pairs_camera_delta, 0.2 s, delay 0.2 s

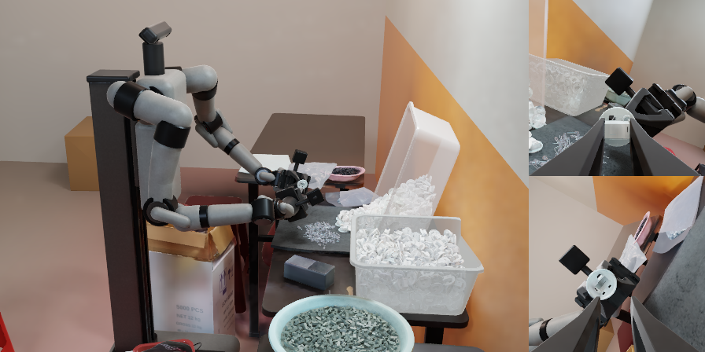R 115 55 1921, 41 -36 84, 44 88 16, 24. L 119 21 1983, 22 1 -97, -95 -24 -22, 20. Camera 830, 0 -94 -34

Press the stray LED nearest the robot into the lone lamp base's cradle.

R: position x=-1 y=+10 z=+0 rotation rx=-14.2 ry=+1.6 rz=-5.8 grip=-14 | L: position x=+0 y=+0 z=+0 grip=-4
